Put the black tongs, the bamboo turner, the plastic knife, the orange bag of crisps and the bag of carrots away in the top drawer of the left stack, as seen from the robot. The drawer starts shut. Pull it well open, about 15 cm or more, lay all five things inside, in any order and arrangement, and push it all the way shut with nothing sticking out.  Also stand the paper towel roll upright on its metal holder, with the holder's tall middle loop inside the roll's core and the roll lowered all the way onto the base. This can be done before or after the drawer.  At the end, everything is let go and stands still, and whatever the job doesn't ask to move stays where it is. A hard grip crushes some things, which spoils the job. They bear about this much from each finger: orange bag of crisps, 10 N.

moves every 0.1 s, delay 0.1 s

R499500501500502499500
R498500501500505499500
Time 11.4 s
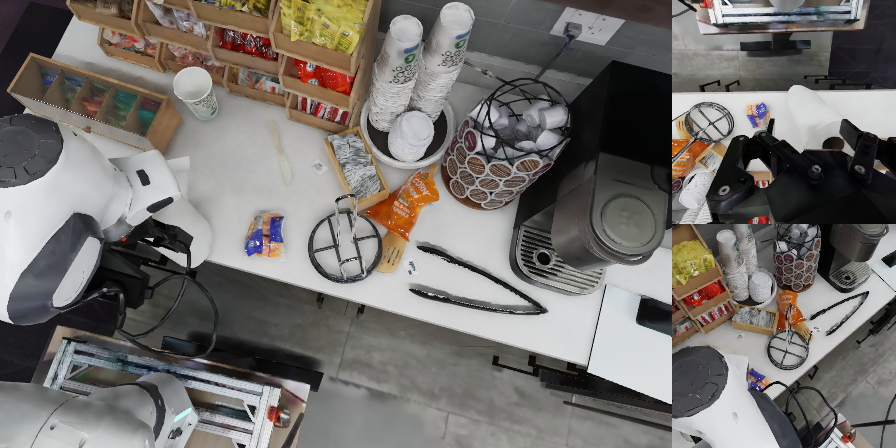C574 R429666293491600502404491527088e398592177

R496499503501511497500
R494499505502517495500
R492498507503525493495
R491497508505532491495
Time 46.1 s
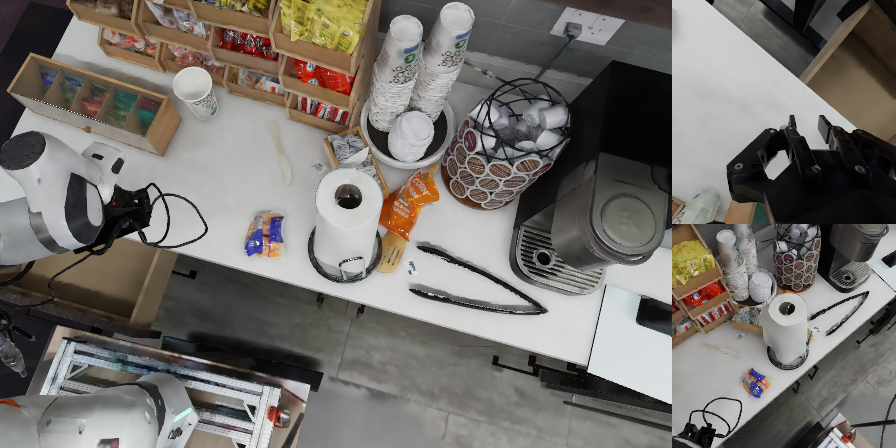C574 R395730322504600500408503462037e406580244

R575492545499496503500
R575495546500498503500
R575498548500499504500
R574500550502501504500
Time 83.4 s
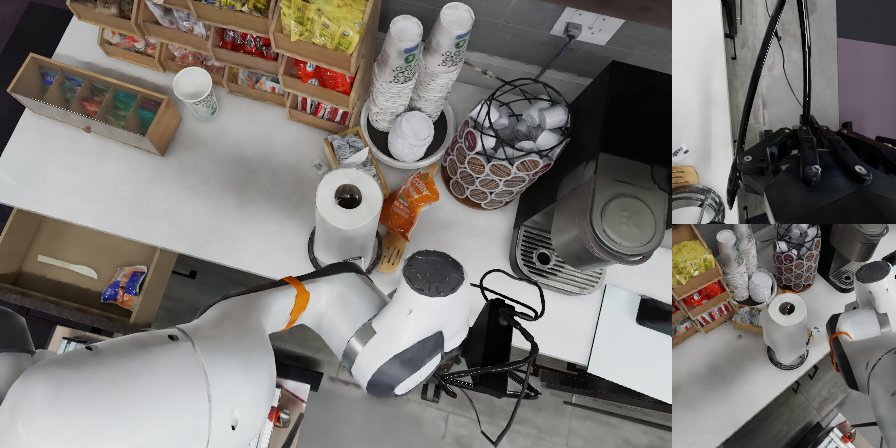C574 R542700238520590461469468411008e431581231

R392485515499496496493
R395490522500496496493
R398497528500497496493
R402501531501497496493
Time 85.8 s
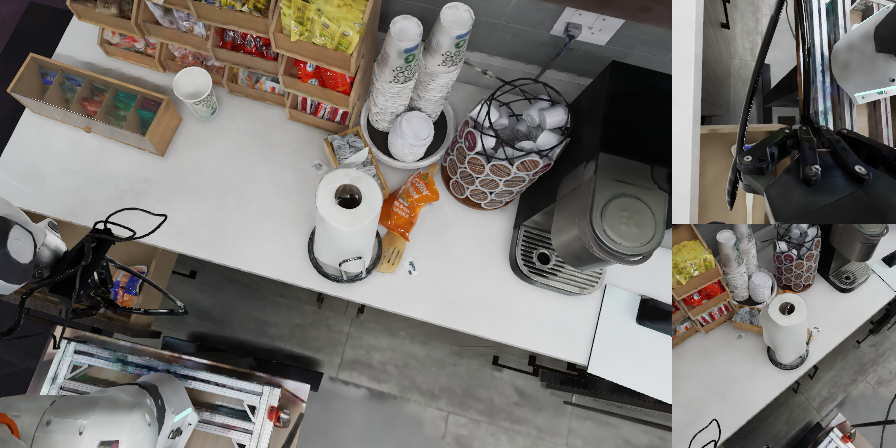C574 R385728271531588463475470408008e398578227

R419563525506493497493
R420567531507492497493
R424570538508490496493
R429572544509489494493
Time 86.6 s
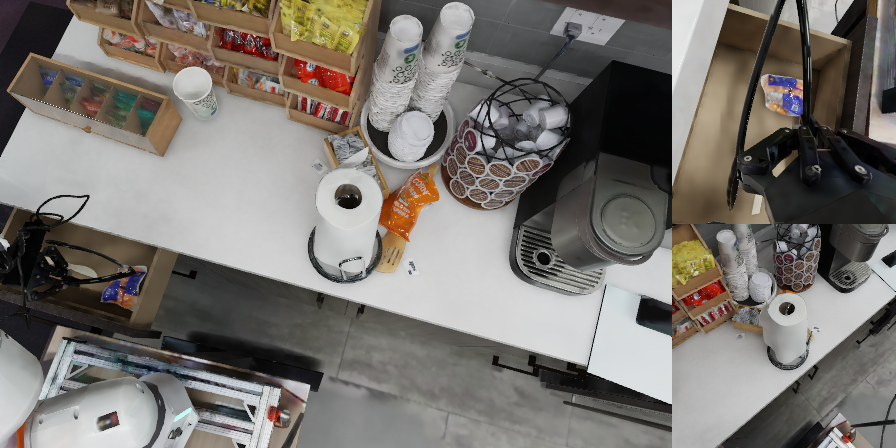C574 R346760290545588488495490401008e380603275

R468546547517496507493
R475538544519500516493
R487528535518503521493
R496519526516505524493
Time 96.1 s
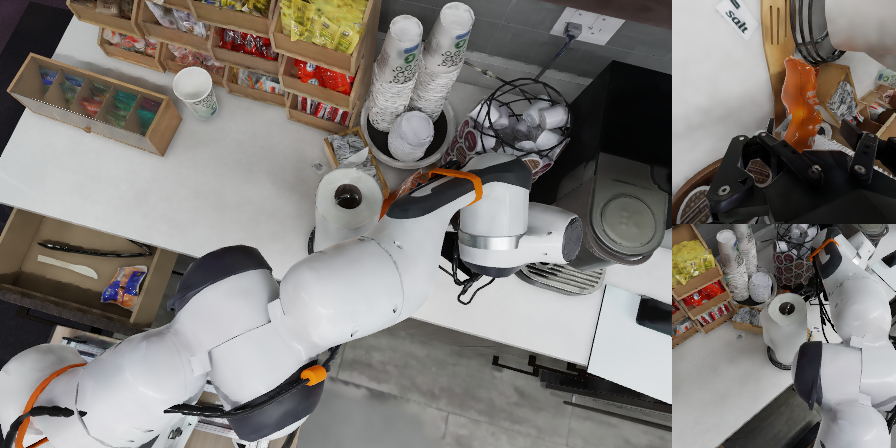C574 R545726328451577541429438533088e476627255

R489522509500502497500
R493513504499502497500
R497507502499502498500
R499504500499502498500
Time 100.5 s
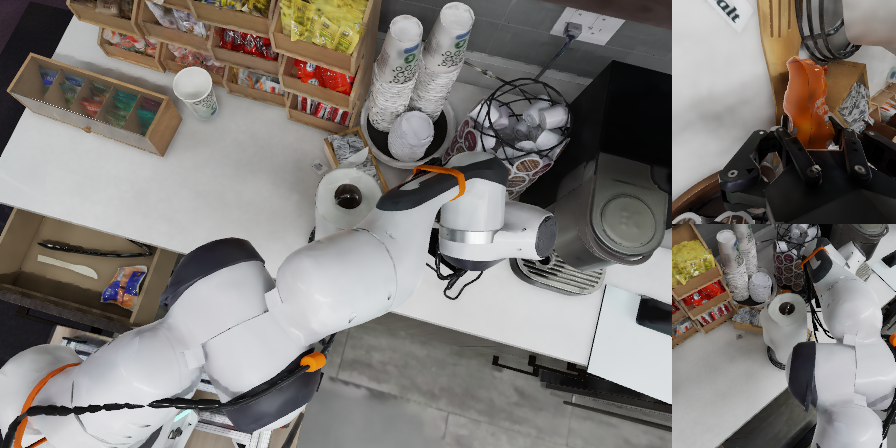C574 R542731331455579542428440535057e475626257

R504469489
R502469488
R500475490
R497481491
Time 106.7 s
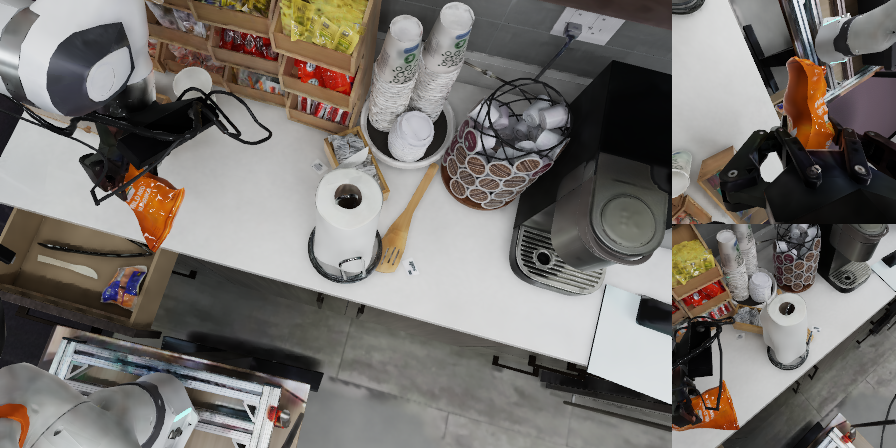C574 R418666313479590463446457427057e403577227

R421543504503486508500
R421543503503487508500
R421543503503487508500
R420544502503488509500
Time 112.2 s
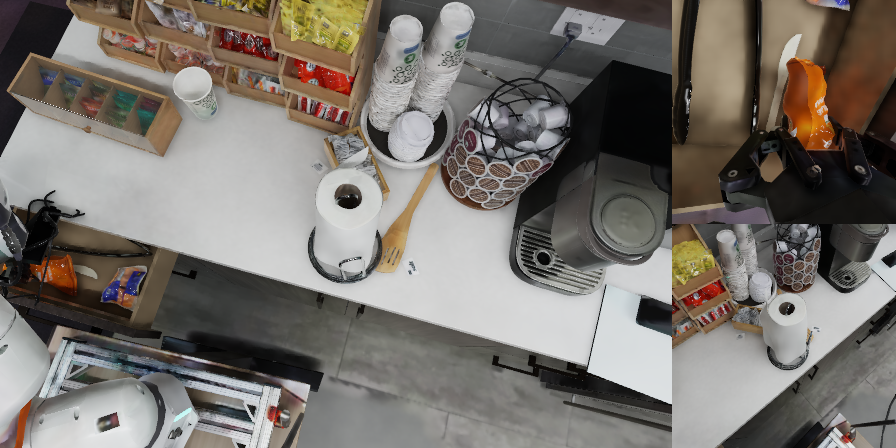C574 R315770299492596474498474403057e379613284

R500500501500501501522
R500500501500501501520
R500500501500501501510
R500490502
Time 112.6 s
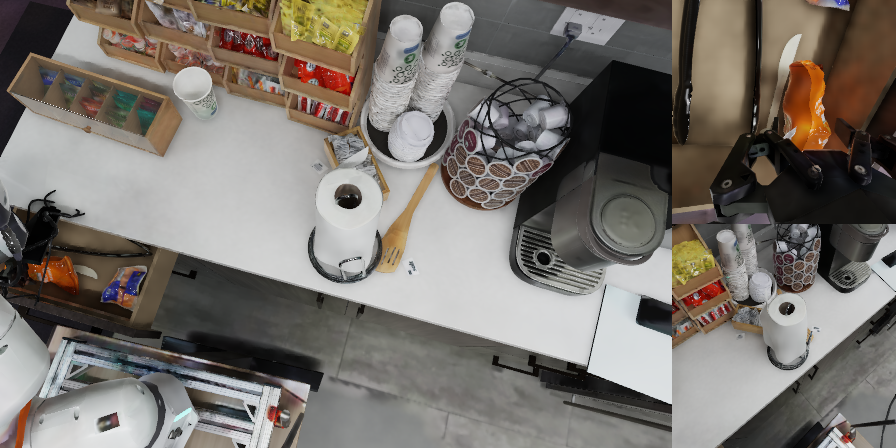C574 R315770299492596474498474403078e380613284

R501479503
R502458505
R505440506
R522426503498503501500
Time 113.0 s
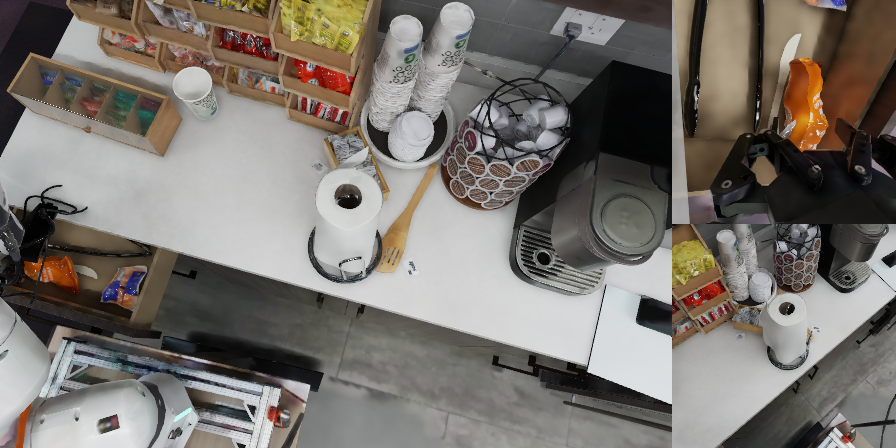C574 R315765301490596475497475403079e382609282

R538419501497506503500
R561426495495510505500
R577435490494513505500
R589449485493517506490
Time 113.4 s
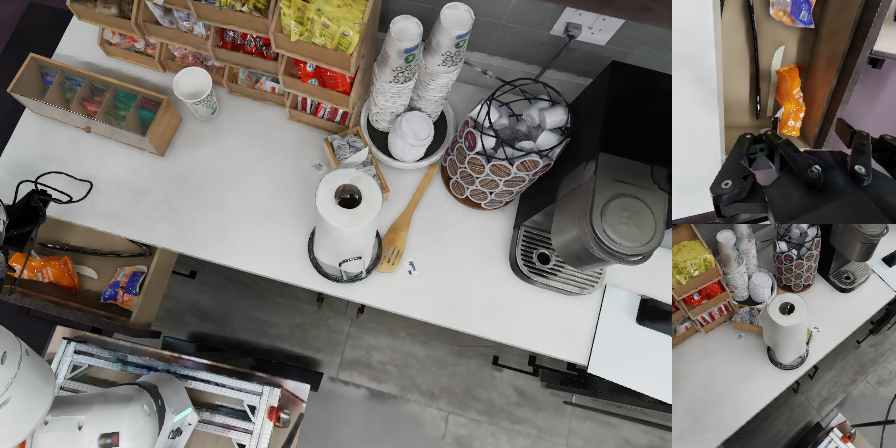C574 R323743302484595473489471405079e394595271

R593459481493519506490
R594467479493521506484
R592471479493522506493
R589473479494523506485
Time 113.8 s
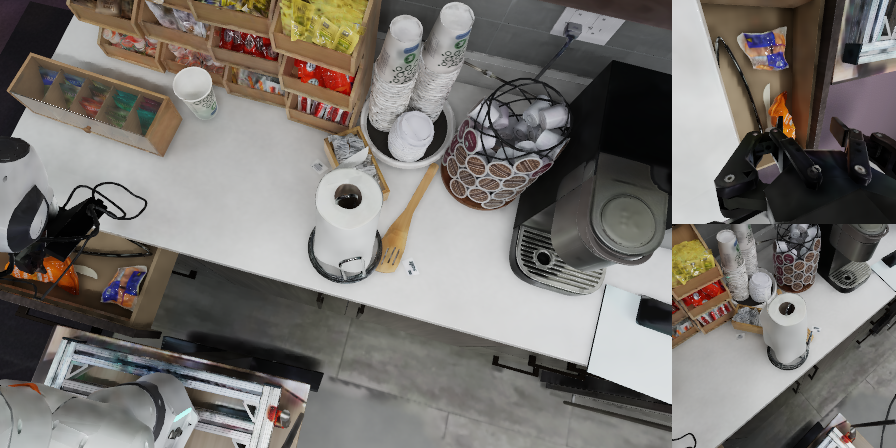C574 R351733297470590468470460414064e402583251

R587475480495524507492
R586477480496526507484
R584479480496527506492
R583482479497528506484
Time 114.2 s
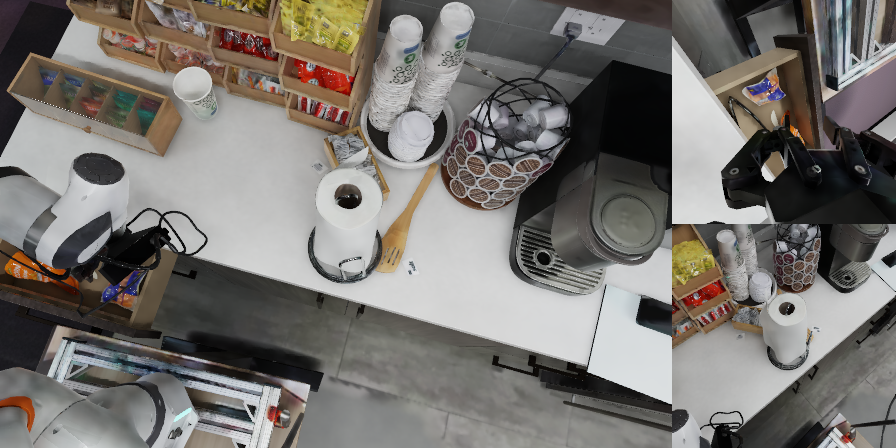C574 R379728290458586471449452429047e401578235

R581484478498529505491
R583487476499529504483
R584488474499529503487
R585488474500528502485
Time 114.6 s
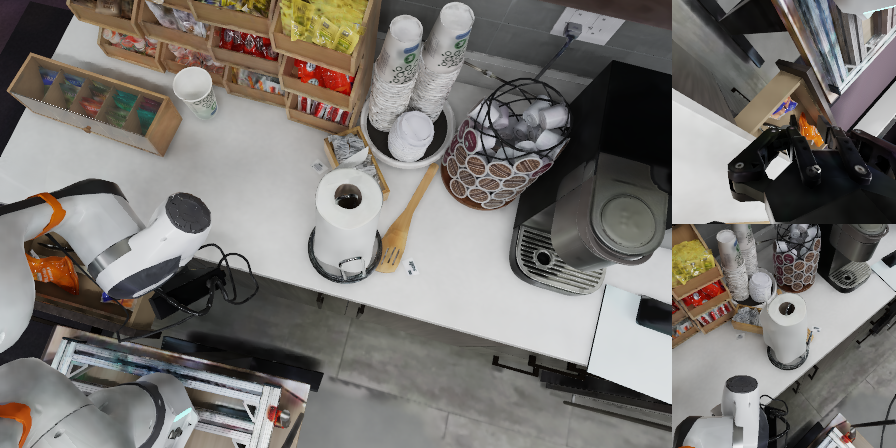C574 R405725282448584483430447451031e401577227

R585488474501528501491
R586488474502528500488
R587487474502528499495
R589486475502528499490
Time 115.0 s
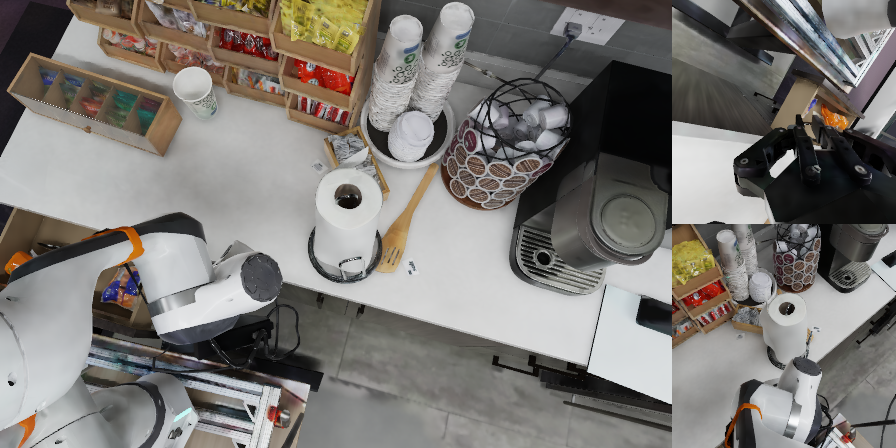C574 R430723273446584500418448476016e404577225

R592485477502528498495
R595486480502528498492
R597488481501527499500
R599491486501524500494
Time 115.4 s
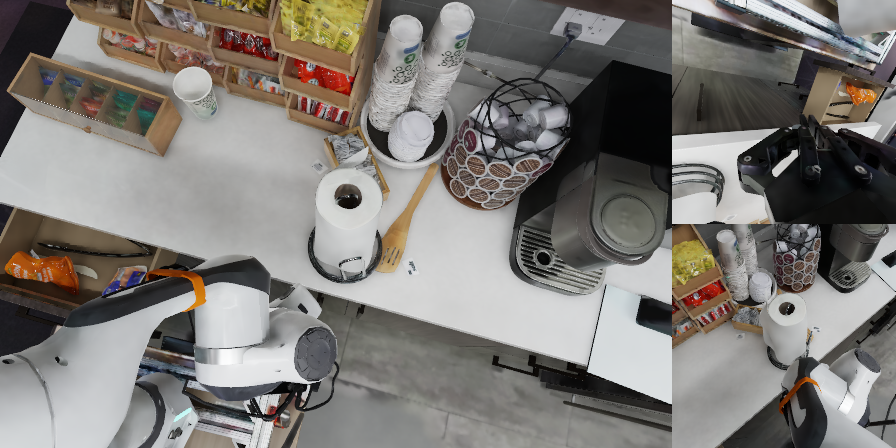C574 R456719265454587519412453501007e408577223

R602494490500521501500
R603498499500517502500
R604500508500514502500
R603503520500509503500
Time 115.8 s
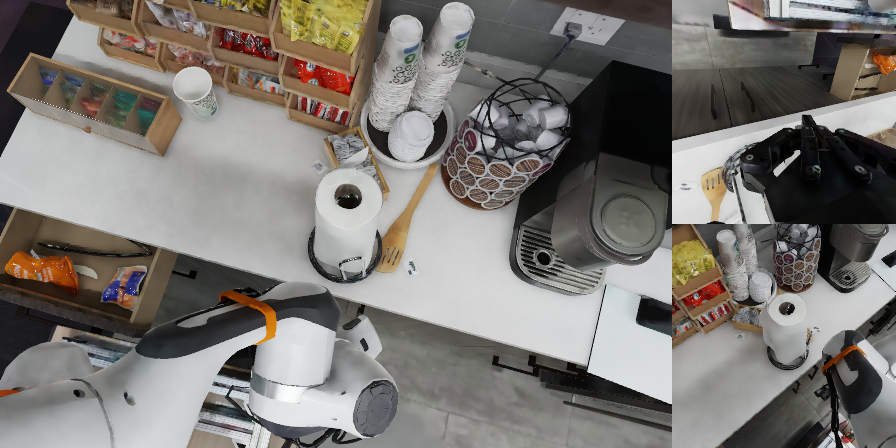C574 R483715261463588530413456521002e419578225

R602505529501506504500
R599509541501504504498
R596512550501502504498
R587518563501501504498
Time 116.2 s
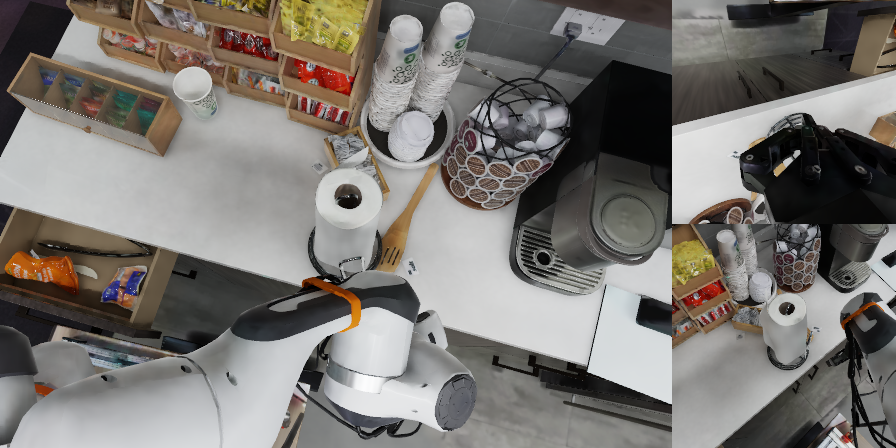C574 R509714267466588533414457528002e437583231

R578521574501500504498
R565526583501500504498
R554528587501500504498
R544530582501500504498
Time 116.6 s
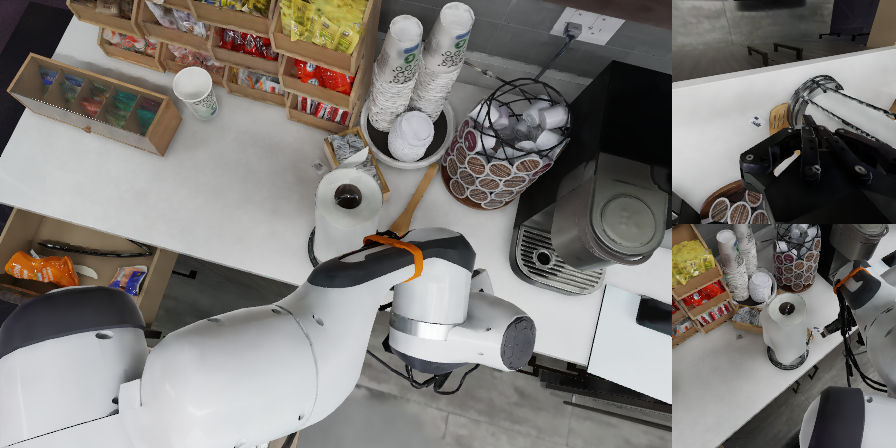C574 R529716287466588533415456530002e453593239

R537530576501500503498
R527534560501499503498
R518538548502499503498
R511537532502500503498
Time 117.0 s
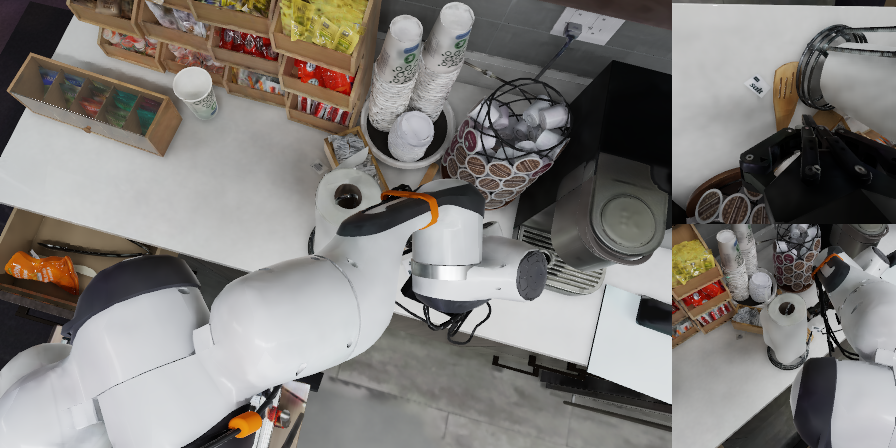C574 R536723307465588533416455530002e463603247

R507535522e517529517
R508526514e512522513
R510518510
R511512508
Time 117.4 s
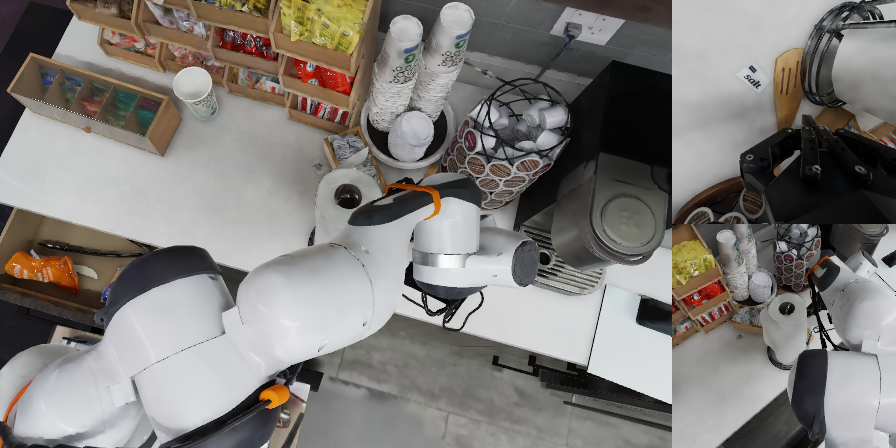C574 R536730312462586534418452530002e466609251

R510510507
R509510506
R508511506
R507510505
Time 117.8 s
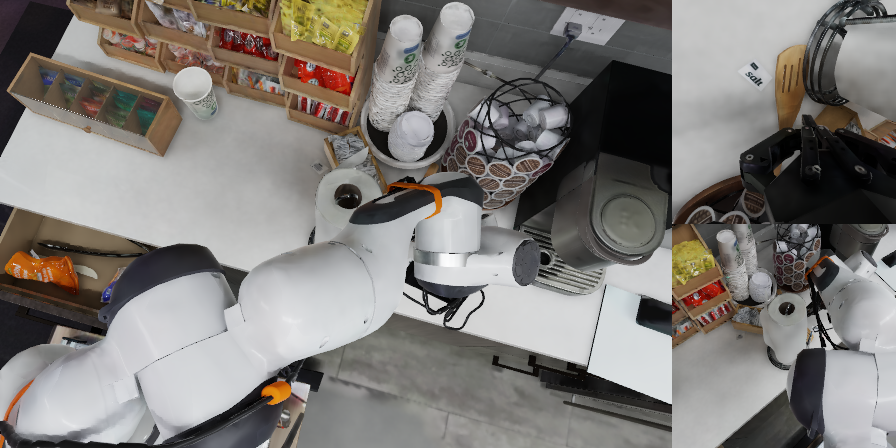C574 R537730313463586535418452530002e467610251

R505508504
R504505502
R502502501
hold
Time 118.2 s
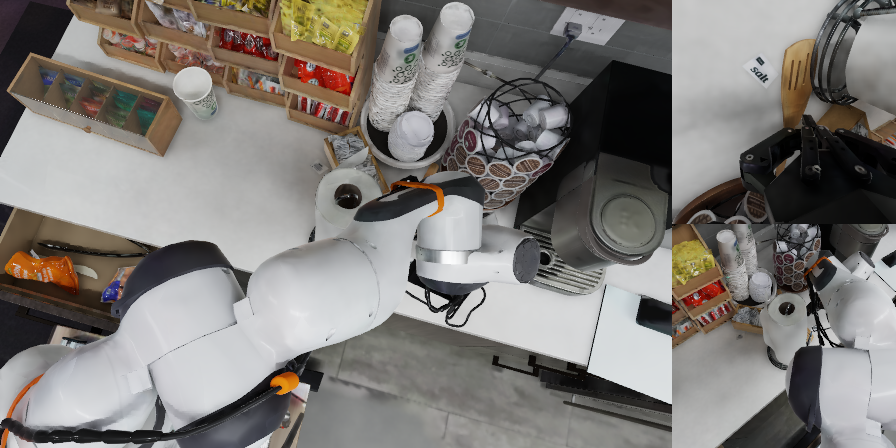C574 R538733314463586535417452529002e468612253

R500497499
R499497499
R498498499
R498498499
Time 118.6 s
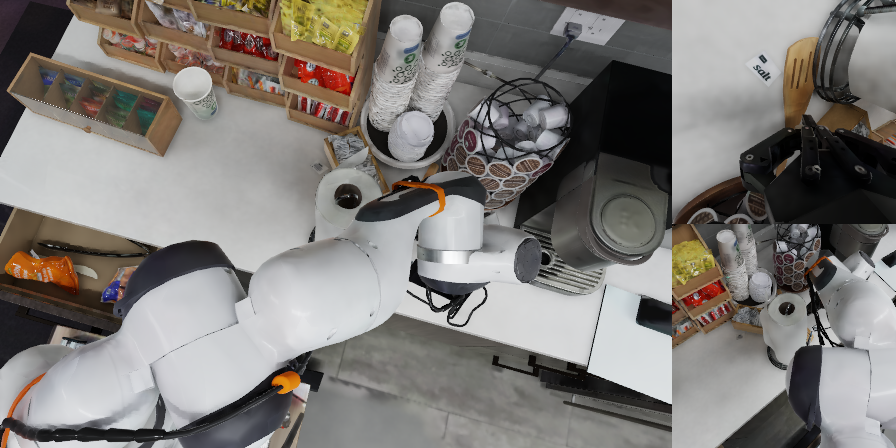C574 R539733314463586535417453529002e468613253

R498498499
R498498499
R498498499
R498498499
R498498499
R498498499
R498498499
R498499499
R498499499
R497500499
R497500499
R498500499
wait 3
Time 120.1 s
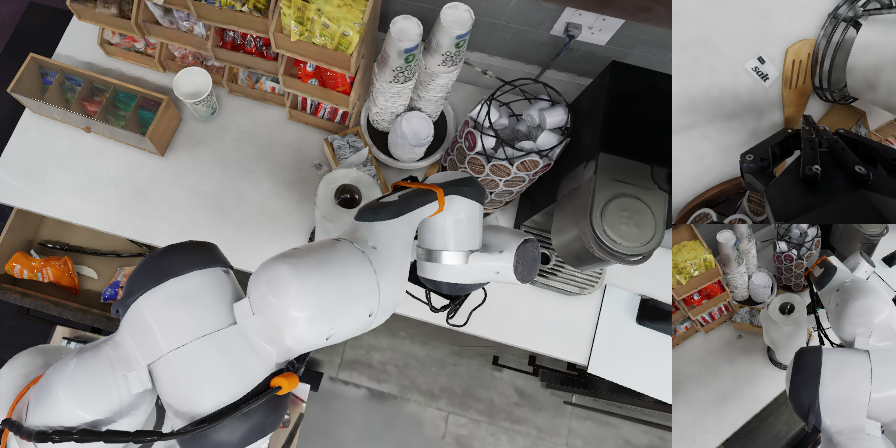C574 R538733314463586535417453529002e468612253

R499508502
R497516504
R497522505
R498526508
R501525508
R503523507
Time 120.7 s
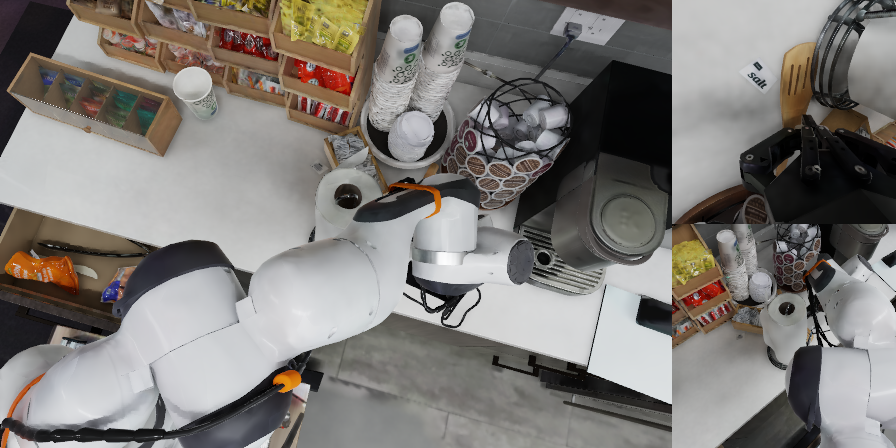C574 R536736314462586535418452530002e468613253

R504519506
R505516505
R506513503
R505512501
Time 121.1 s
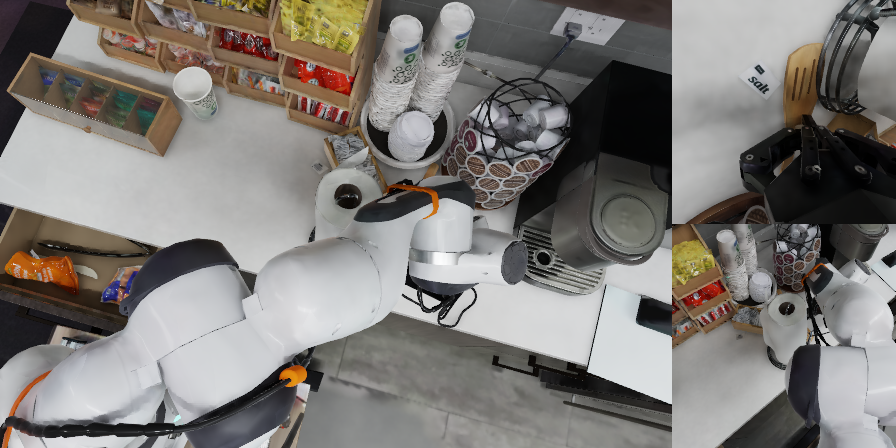C574 R535739314462586534418452530002e469614254

R504510498
R504510495
R503508488
R502507482
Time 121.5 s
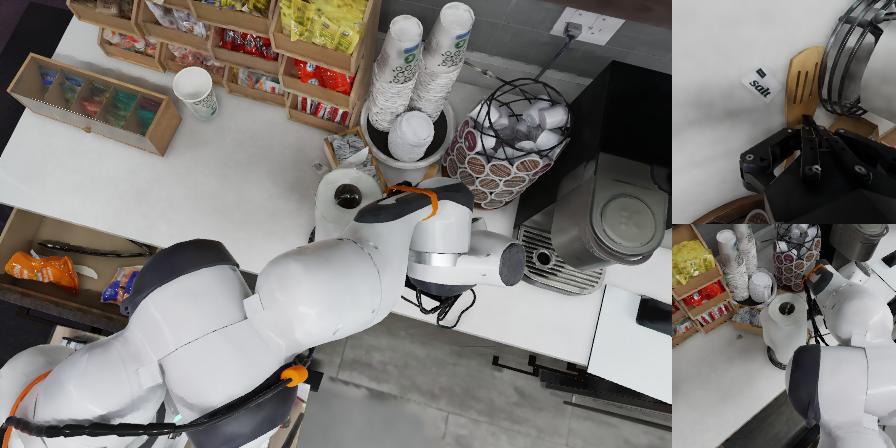C574 R535741313462586534417452529002e469614253

R500505478
R498504475
R496504473
R494505473
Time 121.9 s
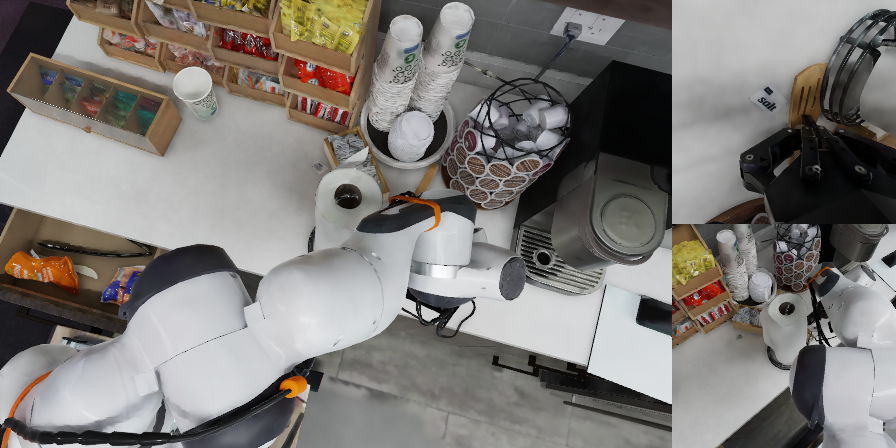C574 R535741308462586535418451529002e469613251

R493505474
R492505474
R491505474
R491505474
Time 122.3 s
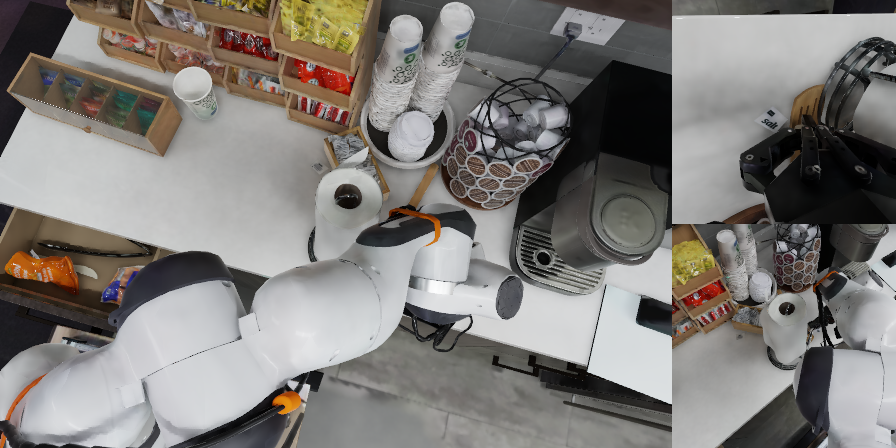C574 R532741301462585535418451529002e468610249

R491505474
R492505474
R492505474
R492505473
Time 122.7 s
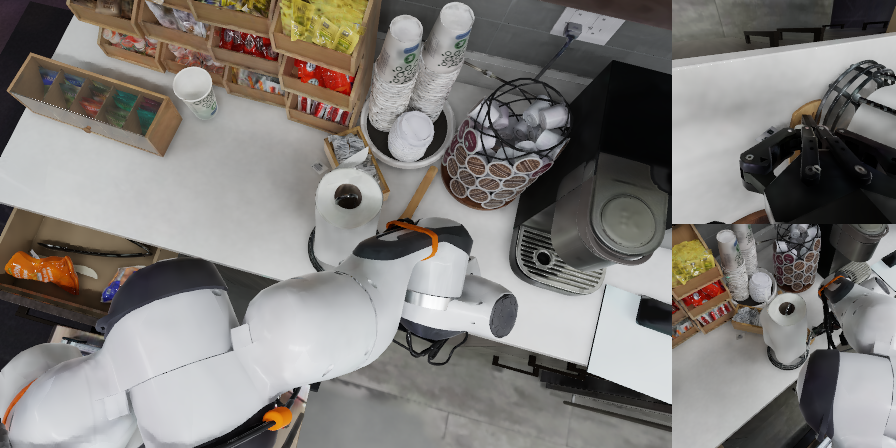C574 R529741294462585535418451529002e467607247

R492505473
R492505473
R493504474
R493502475
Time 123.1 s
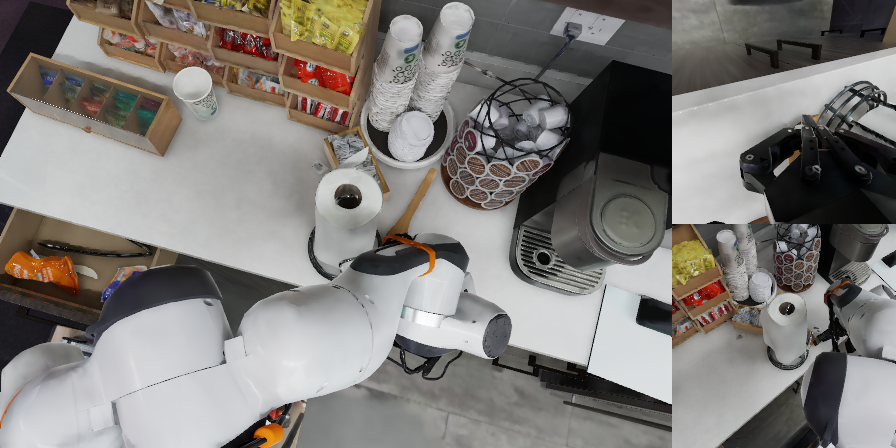C574 R526742287462585535418451529002e465605244

R495500478
R496499480
R499499487
R502499492
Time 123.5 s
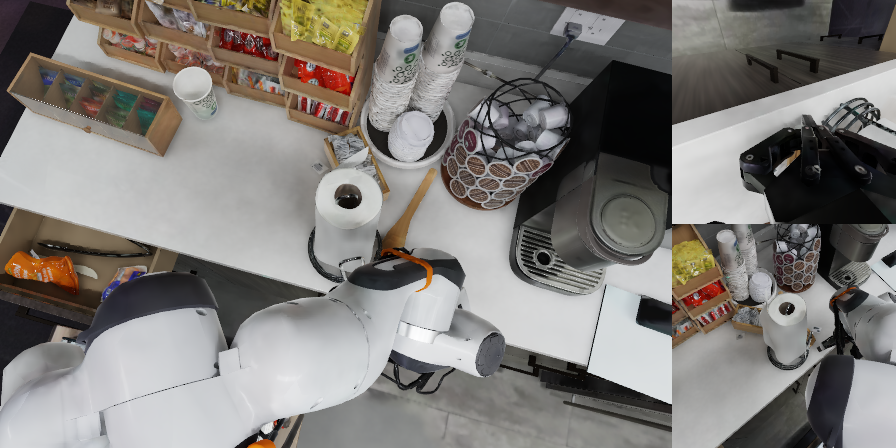C574 R523742281461585535418451529002e464603242

R504500497
R505500498
R505501499
R505501499
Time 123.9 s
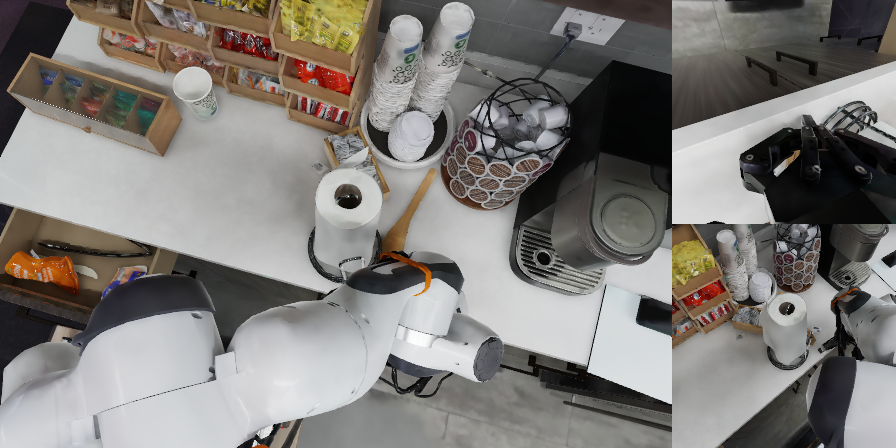C574 R523742280462585535418451529002e464602242

R504500499
R503500499
hold
hold
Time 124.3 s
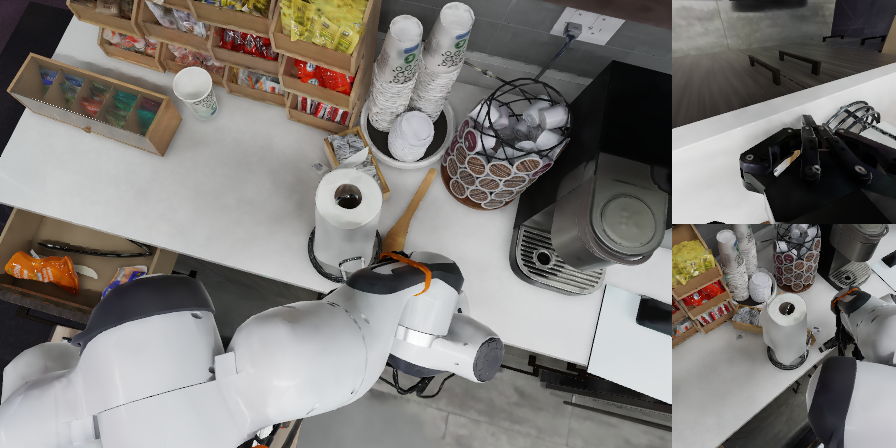C574 R524742279463586535417452529002e463602242

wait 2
R503491505
R506482510
R512482528
R516484545
R519491559
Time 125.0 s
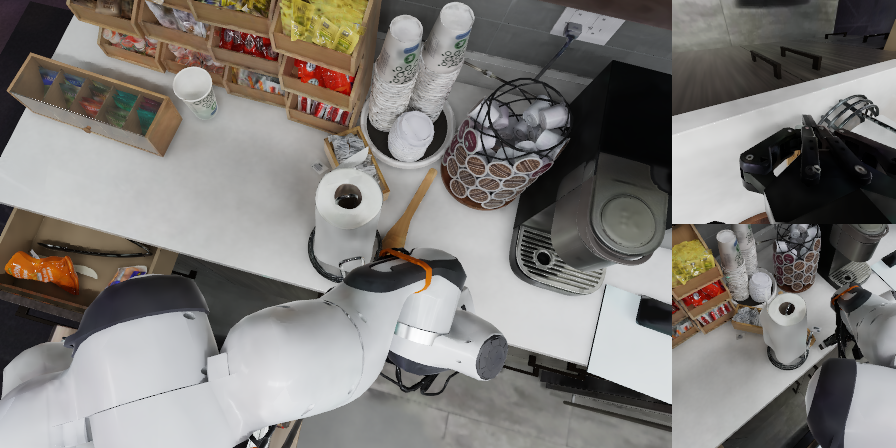C574 R526739282465587536416454529002e463601242

R519497566498499503498
R520504563498499503498
R520510558498500504498
R517518544498500504498
